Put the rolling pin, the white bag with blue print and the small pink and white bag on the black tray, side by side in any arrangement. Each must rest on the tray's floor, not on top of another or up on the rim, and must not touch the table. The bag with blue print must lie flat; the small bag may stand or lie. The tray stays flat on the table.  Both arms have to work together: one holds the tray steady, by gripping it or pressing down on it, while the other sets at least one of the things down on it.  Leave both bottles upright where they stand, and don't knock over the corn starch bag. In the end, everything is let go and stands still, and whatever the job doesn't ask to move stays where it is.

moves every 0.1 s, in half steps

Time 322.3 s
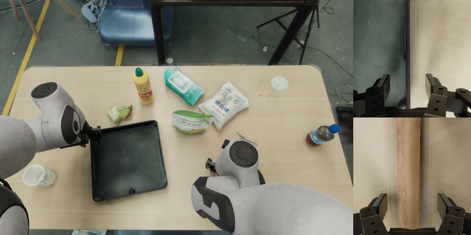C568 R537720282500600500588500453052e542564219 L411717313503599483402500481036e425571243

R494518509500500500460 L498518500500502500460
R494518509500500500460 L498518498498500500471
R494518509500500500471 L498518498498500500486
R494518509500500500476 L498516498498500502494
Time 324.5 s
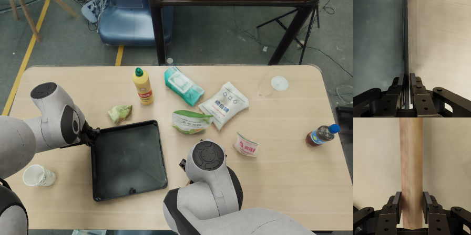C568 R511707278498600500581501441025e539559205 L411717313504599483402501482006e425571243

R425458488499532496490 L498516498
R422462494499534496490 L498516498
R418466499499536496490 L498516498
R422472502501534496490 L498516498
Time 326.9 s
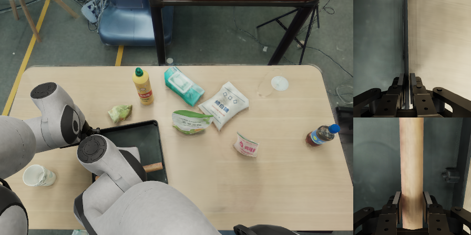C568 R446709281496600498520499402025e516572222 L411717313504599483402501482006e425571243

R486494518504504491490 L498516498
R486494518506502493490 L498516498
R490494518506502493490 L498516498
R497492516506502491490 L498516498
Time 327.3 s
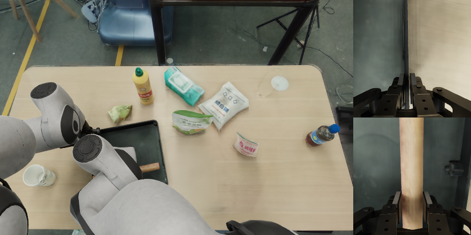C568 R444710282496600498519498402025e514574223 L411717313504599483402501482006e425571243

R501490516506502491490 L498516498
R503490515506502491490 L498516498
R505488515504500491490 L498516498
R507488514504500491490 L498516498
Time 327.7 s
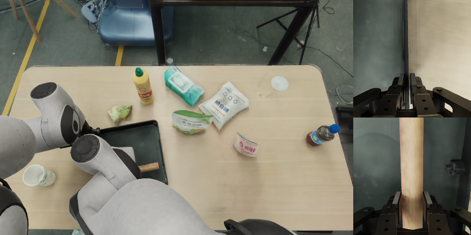C568 R443710282498600498519499402025e514574223 L411717313504599483402501482006e425571243

R505490513503500495490 L498516498
R502492509 L498516498
R502496502 L498516498
L498516498
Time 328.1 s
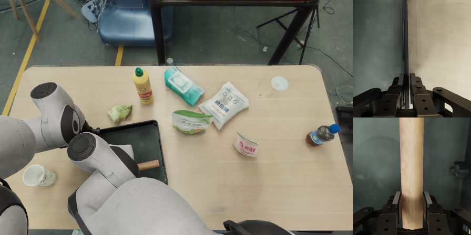C568 R444708284500600499519500402025e513574223 L411717313504599483402501482006e425571243

L498516498
L498516498
L498516498
L498516498
R496514507 L500510498
R490530516500502500490 L500504498
R495546515
R495558515500504500490
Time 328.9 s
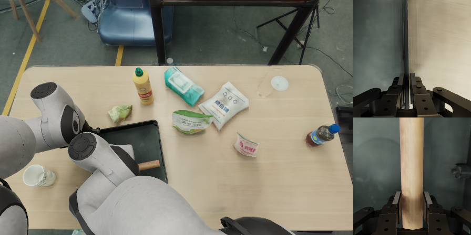C568 R444711285501600499518499402025e512576224 L411717313504599483402501482006e425571243

R494562511
R492558511
R490546508
R490534510
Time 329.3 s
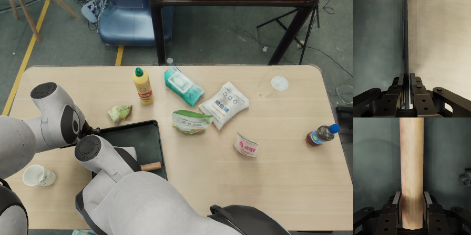C568 R445718285501600498517498402025e510579227 L411717313504599483402501482006e425571243

R490522510
R490522508
R500520498
R508518489
R508518489504500503521
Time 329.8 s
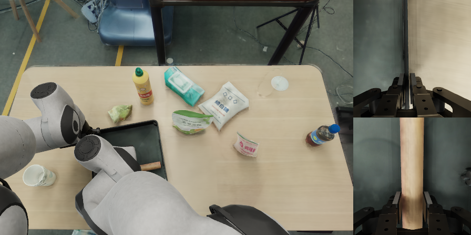C568 R444719285501600499517498402025e510579227 L411717313504599483402501482006e425571243

R508518489504500503521
R508518489502500502521
R508518491502500502514
R505512495
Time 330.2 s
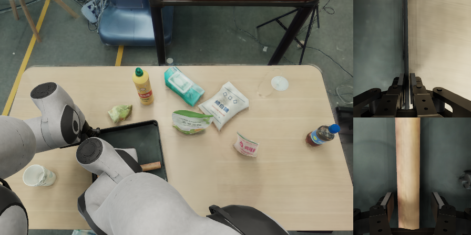C568 R445720284501600499517499402045e510579227 L411717313504599483402501482006e425571243

R502508498
R500504498
hold
hold
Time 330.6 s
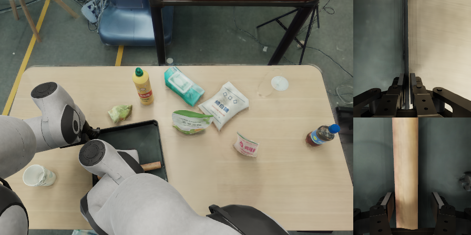C568 R446721284500600500517500401045e510579227 L411717313504598483402501482006e425571243

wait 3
R500470502
R500440502
R504410503
R511388504
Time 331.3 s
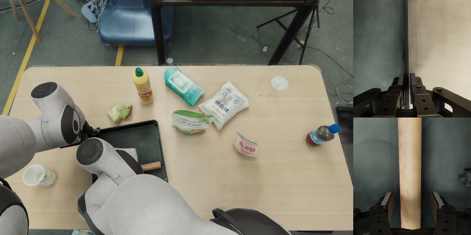C568 R445716285500600501517501402045e511577225 L411717313504598483402501482006e425571243

R516380501
R533386507496496499500
R547398512496492501500
R556414514494490501500
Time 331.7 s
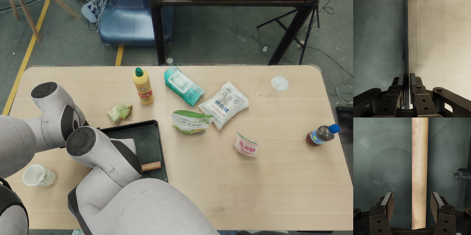C568 R448700289501600503518503402045e517571220 L411717313504598483402501482006e425571243

R562422515493490503505
R564424516491490502505
R559426512491488504505
R559422510491488504500
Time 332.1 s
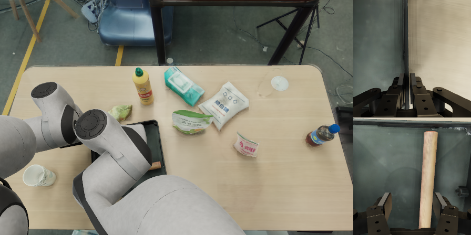C568 R457690295502600503522503403050e523567217 L411717313504598483402501482006e425571243

R559420510491488504500
R555422510491488504500
R555422512493488505505
R554420515493488505505
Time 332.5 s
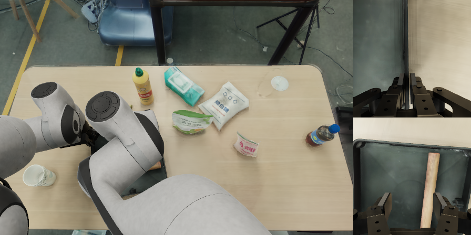C568 R466680300502600503527503404052e528564213 L411717313504598483402501482006e425571243

R552424515493488505505
R554422517491488504500
R553422521491488504500
R549424521491488504500
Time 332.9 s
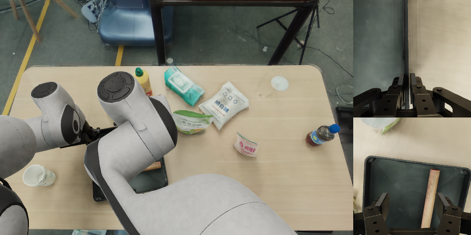C568 R475671305503600503531502405055e532562210 L411717313504598483402501482006e425571243

R555438528492486507506
R561450531492484507506
R561462531491484506506
R565474532491484506500
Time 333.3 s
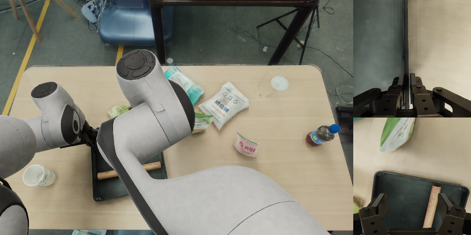C568 R486664312503600503537502407061e535561210 L411717313504598483402501482006e425571243

R566482534491484506500
R562486536492484509500
R563490540492484509507
R562494544492484509507
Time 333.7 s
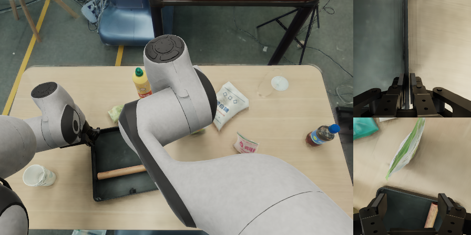C568 R496663318503600504542502409061e537561210 L411717313504598483402501482006e425571243

R558496545491484506507
R558500547491482506500
R557500551490482508500
R555500550492482509500
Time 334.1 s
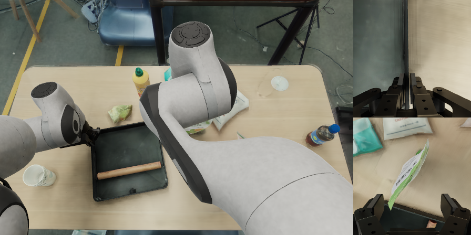C568 R510663326504600503548501412068e539562214 L411717313504598483402501482006e425571243

R558500553492484509507
R560500554492484509507
R557498551492484509506
R556502553492482509500
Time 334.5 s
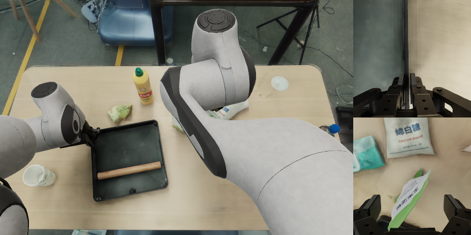C568 R522663334504600503554500416074e540564219 L411717313504598483402500482006e425571243

R558504555492482509500
R554506552492484509500
R549526549492486511506
R541546546494488511506
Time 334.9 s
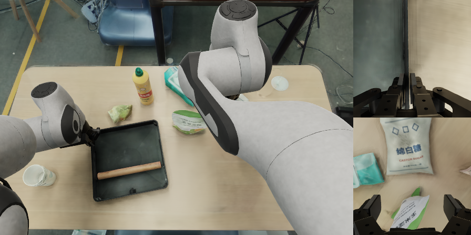C568 R533665341505600502558499419077e542567225 L411717313504598483402500482006e425571243

R534558542494488511506
R528570541496490509500
R526574542496492509500
R522574539498494510500
